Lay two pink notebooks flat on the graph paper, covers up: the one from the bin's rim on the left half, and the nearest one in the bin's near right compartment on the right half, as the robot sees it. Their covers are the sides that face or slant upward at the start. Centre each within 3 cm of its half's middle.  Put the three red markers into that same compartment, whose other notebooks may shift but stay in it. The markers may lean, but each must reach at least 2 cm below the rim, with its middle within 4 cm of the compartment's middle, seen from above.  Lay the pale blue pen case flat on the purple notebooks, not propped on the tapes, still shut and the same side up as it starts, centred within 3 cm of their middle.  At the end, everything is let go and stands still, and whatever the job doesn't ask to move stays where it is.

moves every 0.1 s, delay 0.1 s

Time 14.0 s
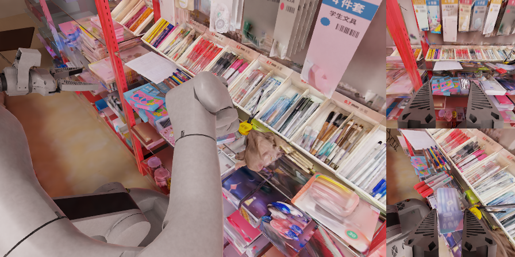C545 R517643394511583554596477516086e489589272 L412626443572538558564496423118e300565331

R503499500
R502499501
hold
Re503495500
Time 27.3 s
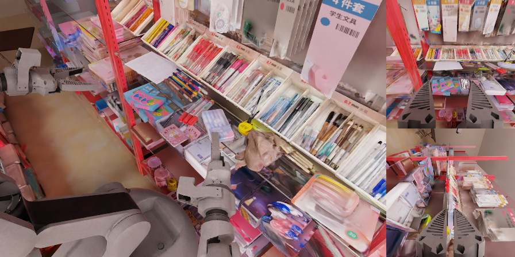C545 R513642381508502600499400502018e449614259 L412626443572538558564496423118e300565331

hold
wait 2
R494495490
R488489480
R481494473500502501500
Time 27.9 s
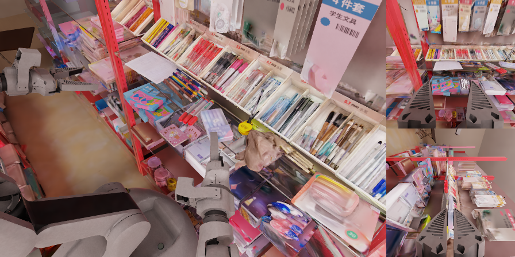C545 R512639377508502600499400502018e446612255 L412626443572538558564496423118e300565331

R477500470500504501500
R474502468500504501500
R482504480
R483507480499503501500
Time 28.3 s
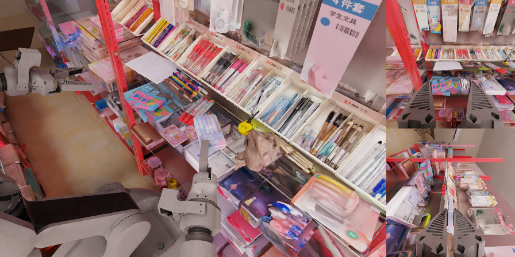C545 R505638368512501599499400502018e437608246 L412626443572538558564496423118e300565331

R483504474500505500500
R477507468500506501500
R484507479499504501500
R493517483499509501500
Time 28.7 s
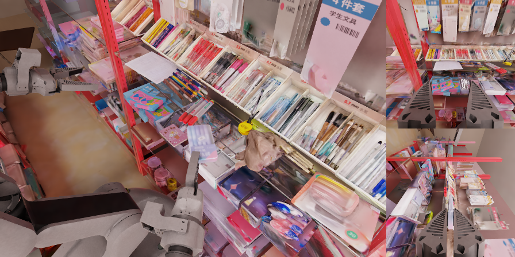C545 R499639358518501598499400502018e425604241 L412626443572538558564496423118e300565331

R500527481500514500500
R499525483500513501500
R502526486500513501500
R505531486500515500500
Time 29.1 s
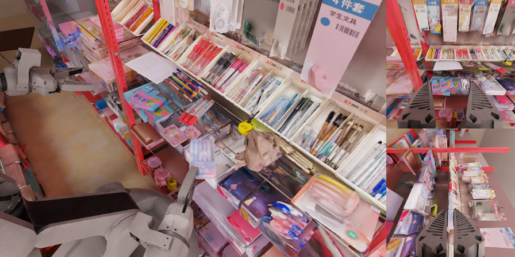C545 R498649352536502593500400502018e411604242 L412626443572538558564496423118e300565331

R504526488500513501500
R507525488501513501500
R508531488500516500500
R507524492500512500500
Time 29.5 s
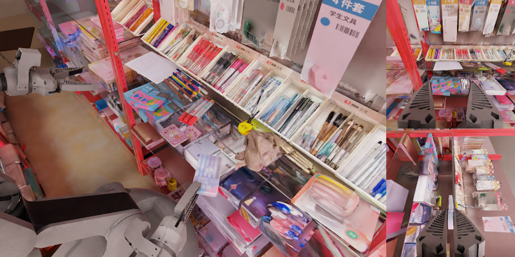C545 R500661347554503584501400503018e401607249 L412626443572538558564496423118e300565331

R510521493501513499500
R514527493501516499500
R510521496501512500500
R513519497500513500500
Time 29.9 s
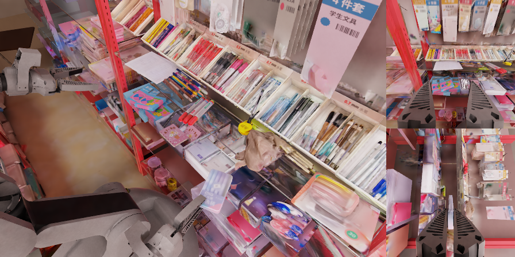C545 R503670345568503573502400502018e393611259 L412626443572538558564496423118e300565331

R516525497500517499500
R511518500501512500500
R514517500501512500500
R518524498500516499500
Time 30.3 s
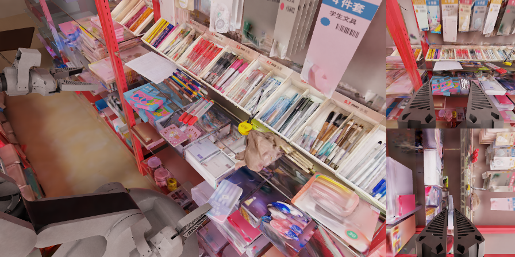C545 R508678344579503561502400502018e390615268 L412626443572538558564496423118e300565331

R511518502501511499500
R517511509501508499500
R526513513500509499500
R524512515501509500500
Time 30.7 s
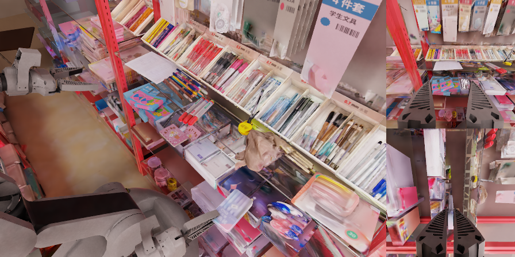C545 R514686344588503547502400502018e391619280 L412626443572538558564496423118e300565331

R521506517501505500500
R520503517500503500500
R519502516
R515501515501502499500
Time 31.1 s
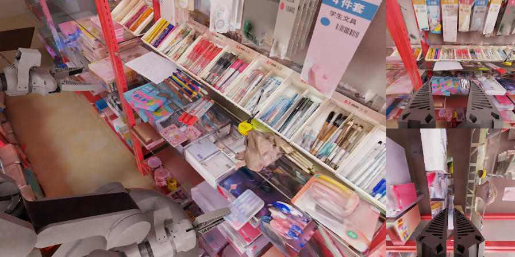C545 R523689349592503540502400502018e397623290 L412626443572538558564496423118e300565331

R509500511
R507499510
R507499509
R507498509
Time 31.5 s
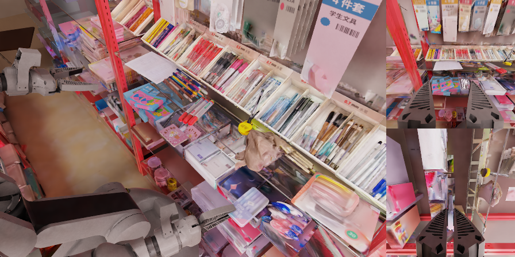C545 R527690351592502538502400501018e400624293 L412626443572538558564496423118e300565331

R506499508500501499500
R505500507
R504499508
R504498508
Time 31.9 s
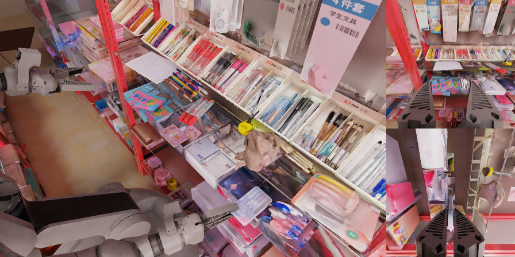C545 R529691352593502537502400501018e401625295 L412626443572538558564496423118e300565331

R504498508
R503498507
R501499505
R500499504
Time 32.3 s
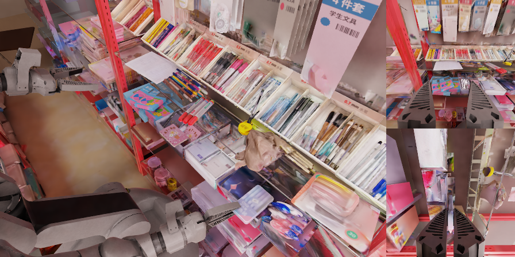C545 R530690353593502537502400501018e402626296 L412626443572538558564496423118e300565331

R500498504
R500498504
R500498504
R500498504
R500499502
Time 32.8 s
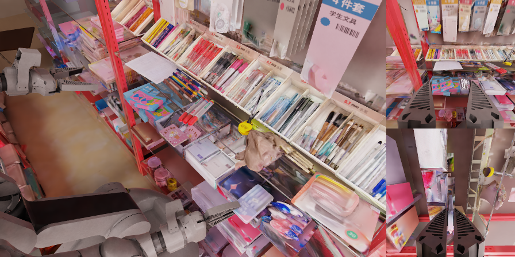C545 R530690354593502537502400501018e403626296 L412626443572538558564496423118e300565331

hold
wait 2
R503502502
R505503503
R506503503
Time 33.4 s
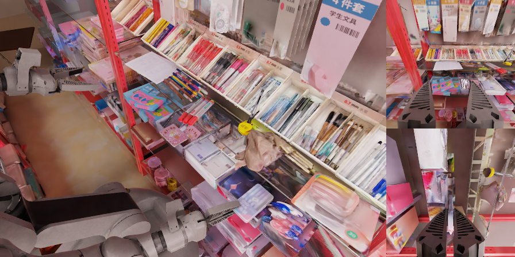C545 R531691355593502538501400501018e404626297 L412626443572538558564496423118e300565331

R505502502
R504502500
R503502499
R503504499
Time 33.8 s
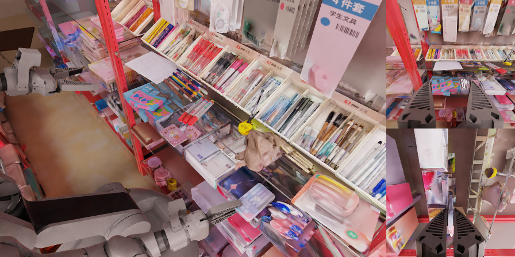C545 R532692356593502538501400502018e406626298 L412626443572538558564496423118e300565331

R504505499
R504503498
R502502497500501501520
R501502497500501501520
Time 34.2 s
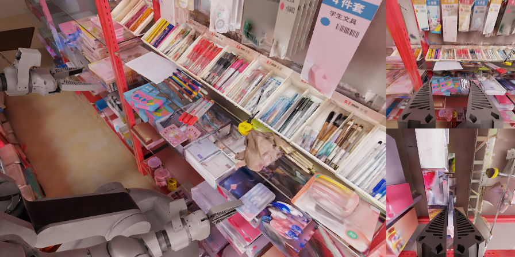C545 R533693357592501538501400501021e407627299 L412626443572538558564496423118e300565331

R501502496500501501513
R500503496
R500503496
R500503496
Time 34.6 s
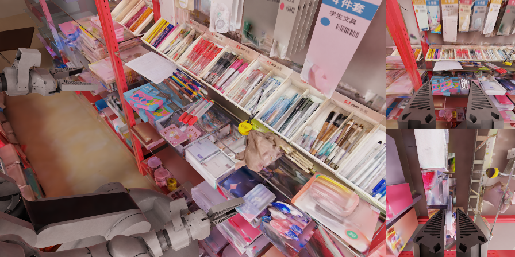C545 R533692357593501538501400501037e407627299 L412626443572538558564496423118e300565331

R500502497
R500501498
R500501499
hold
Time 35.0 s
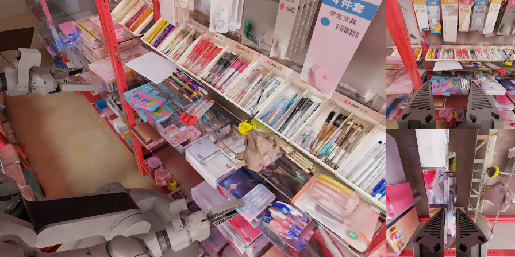C545 R533693356593502537502400501037e406627298 L412626443572538558564496423118e300565331

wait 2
R491499496
R483499493
R477498490
R475497490500497500500
R487494490500493500500
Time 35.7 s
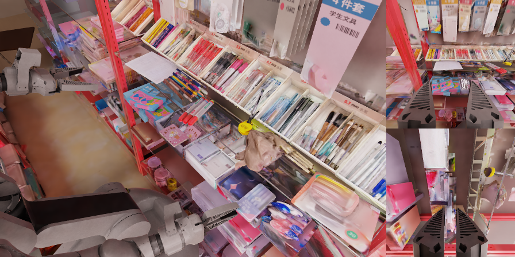C545 R526692351593502538502400502037e403625293 L412626443572538558564496423118e300565331

R498493491500489500500
R505491490500488500500
R506491490500488500500
R505493493500490500500
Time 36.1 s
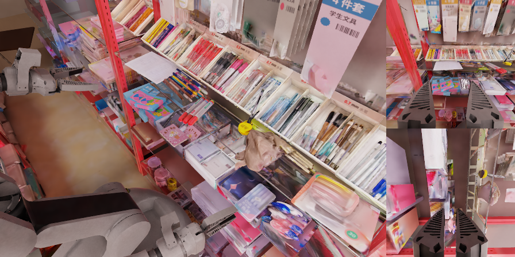C545 R527689347587502549502400501037e403625284 L412626443572538558564496423118e300565331

R503494494499491500500
R507497501499495500500
R512499507
R515499513
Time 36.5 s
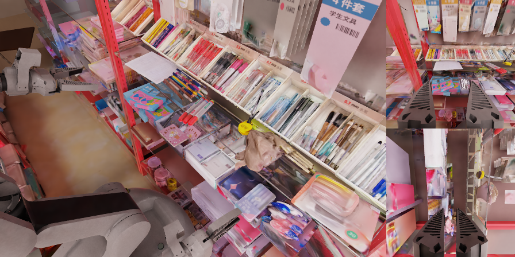C545 R530688345583503556502400502037e408625277 L412626443572538558564496423118e300565331

R515498514
R508498510
R507498509
R507500510
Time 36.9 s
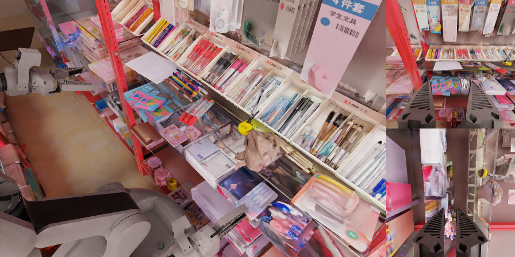C545 R535688348583503556502400502037e412626279 L412626443572538558564496423118e300565331

R508499510
R505499508
R504499507
R504499507
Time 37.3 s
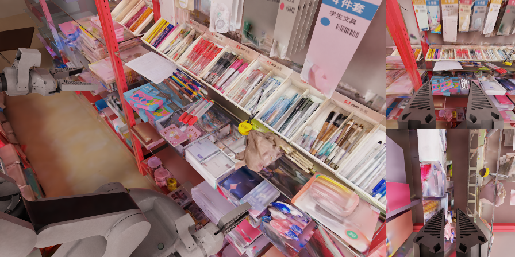C545 R537688350583503556502400502037e413627281 L412626443572538558564496423118e300565331

R504499507
R504499508
R504499508
R504499507
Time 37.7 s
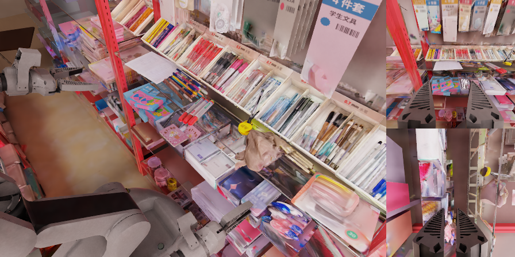C545 R539688351583503556502400502037e415627281 L412626443572538558564496423118e300565331

R502499505
R500499505
R499499504
R499499504
R500499504
R500499504
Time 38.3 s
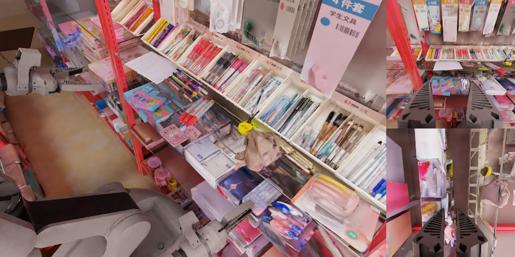C545 R539688352583503556502400502037e415627282 L412626443572538558564496423118e300565331

R500500502
hold
hold
R492498494
R483497488
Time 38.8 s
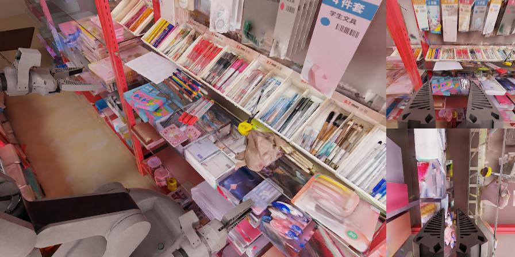C545 R539687352582502557502400502037e415627281 L412626443572538558564496423118e300565331

R478494483
R481492482
R485492483
R487494485
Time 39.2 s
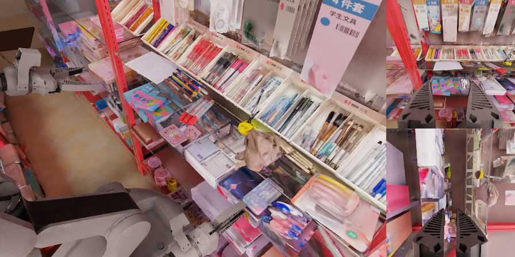C545 R532684348582502557501400501037e409625276 L412626443572538558564496423118e300565331

R491496488
R489494486
R486491484
R490495487
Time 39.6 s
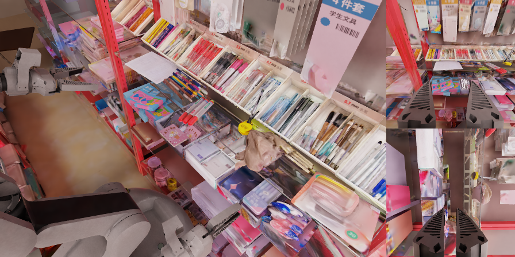C545 R528681345582502557501400501037e404622272 L412626443572538558564496423118e300565331

R496500492
R501501495
R501500495
R501500497
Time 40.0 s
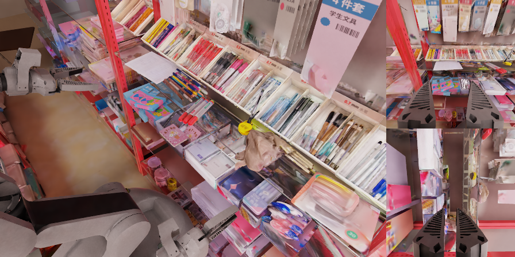C545 R526680342582502557502400502037e402621270 L412626443572538558564496423118e300565331

hold
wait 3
Le498500502
L500502500e493500507
L500504499499501500500e485500515
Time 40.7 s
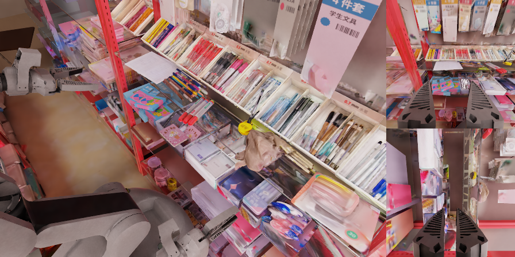C545 R526680342582502557502400502037e402621270 L412626443572538558564496423118e299565332

L501507499498502501500e478500524
L502511498497503502500e474500533
L504512498497504503500e471500542
L506513498498505504500e470500550
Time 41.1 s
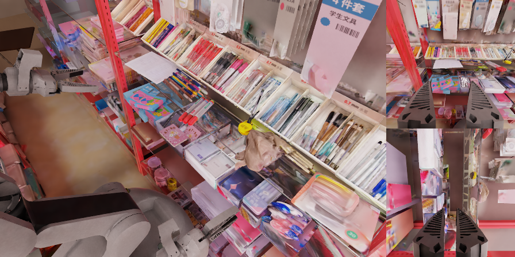C545 R526680342582502557502400502037e402621270 L412630443572541555563495422118e289565345

L508513498498506504500e472499557
L510514497498506505500e476498563
L511517497498507507500e481497568
L513516497499508508500e487496571
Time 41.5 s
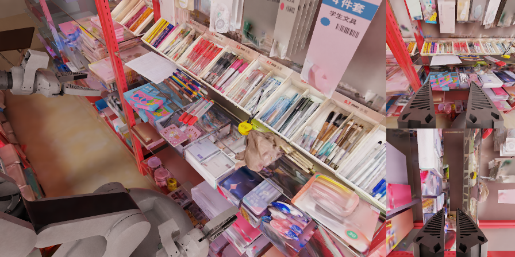C545 R526680342582502557502400502037e402621270 L414635444572547551559497419118e281564364

L514514496500508508500e494495572
L516512495501509508500e501493571
L516511495502509509500e507493569
L516510495503509509500e513493565
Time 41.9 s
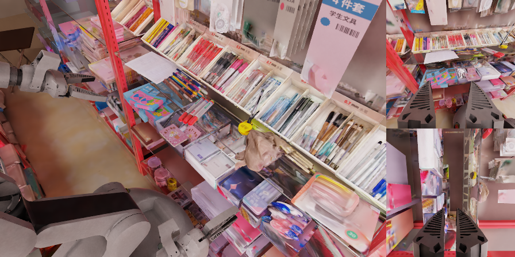C545 R526680342582502557502400502037e402621270 L418640444571555544551503414118e279562391

L517507494504509508500e517493559
L516505494504508507500e519493551
L514504495504507506500e520494543
L512503496503506505500e518494534
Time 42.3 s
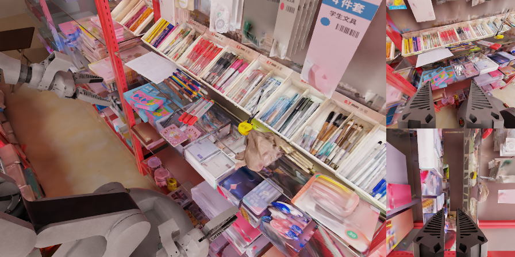C545 R526680342582502557502400502037e402621270 L425642442569560540541513409118e285559414

L509502496502504504500e515496525
L505501497502503503500e509498515
L502500499e504499506
hold
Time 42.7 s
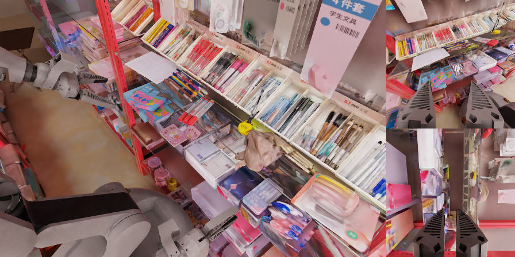C545 R526680342582502557502400502037e402621270 L427643442569562538536517408118e290558422

hold
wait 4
L509506497499498500500
L518512495497496500500
L529513497498496499500
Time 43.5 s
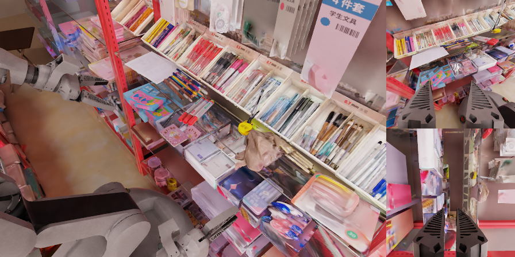C545 R526680342582502557502400502037e402621270 L428646439567564538538514409118e293560425

L534512499499495499500
L534506503500496498500
L539501508501496497500e536541519
L540504506500494497500e521575491
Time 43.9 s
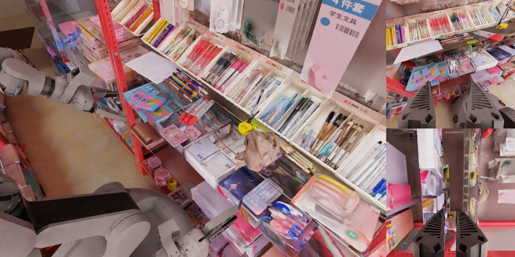C545 R526680342582502557502400502037e402621270 L437655435563568538544510411118e310571439

L544503504499493496500e514599464
L549500504498493495500
L540510499496493497500
L533514495496493498500
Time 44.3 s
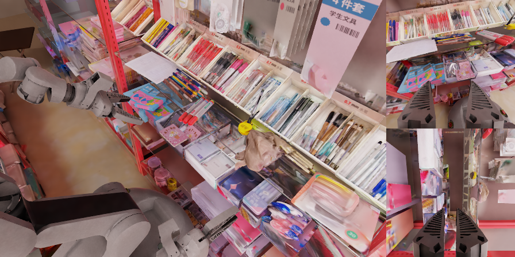C545 R526680342582502557502400502037e402621270 L450660435561568541550507414118e317602427

L532515495496493498500e535546457
L532518493495493499500
L531518493495494499500
L528514496497494499500
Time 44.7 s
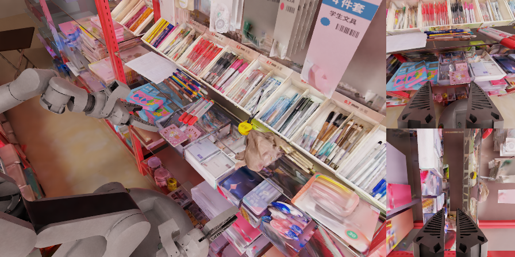C545 R526680342582502557502400502037e402621270 L464668431558570542558501419118e331621410

L524511498498495499500e528518472
L520509497497496499500e524514472
L515509495497497500500
L512507498499497500500
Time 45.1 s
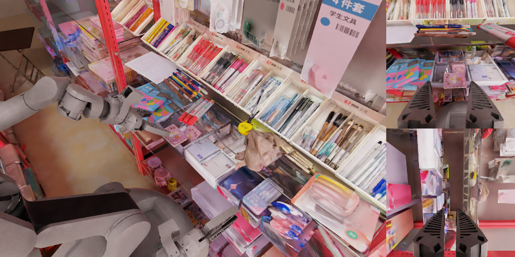C545 R526680342582502557502400502037e402621270 L471672430556571543563497422118e340626402

L508504500
L507502502500498500500e510505479
L507502501e510506474
L505506495498499500500
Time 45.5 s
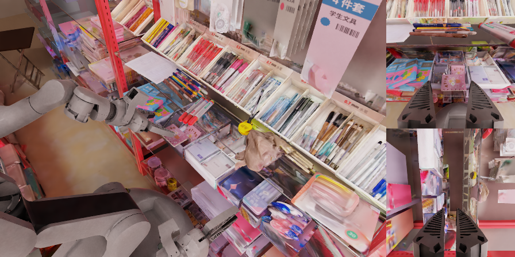C545 R526680342582502557502400502037e402621270 L474673430555571544564498423118e344628398

L504505498
L503504501499498500500e508502484
L505502502e509503480
L504504497
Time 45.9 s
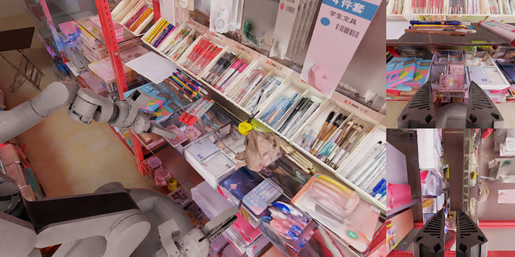C545 R526680342582502557502400502037e402621270 L476674430555571544565496424118e346629393

L503504498
L501502500
Le504501492
L501499501e504501493
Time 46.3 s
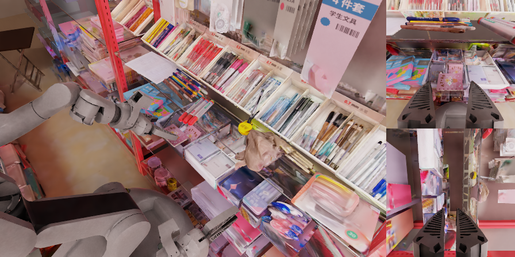C545 R526680342582502557502400502037e402621270 L477675430555572543565496424118e348629390

hold
hold
hold
hold
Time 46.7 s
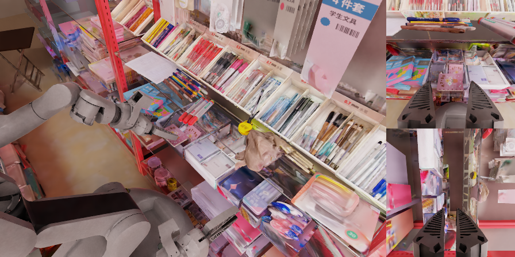C545 R526680342582502557502400502037e402621270 L477676429554572543565496424118e349629388

L505506504498500502500
L509513508496500504500
L514518509495501506500
L515518508495501506500
L512511506497501504500
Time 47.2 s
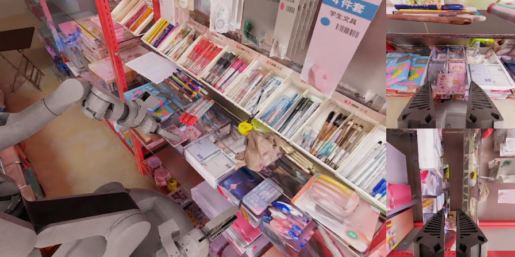C545 R526680342582502557502400502037e402621270 L480682433549578539565497424118e356629390

L509509504
L507511504499501501500
L506511505e508499502
L505508505e507500501
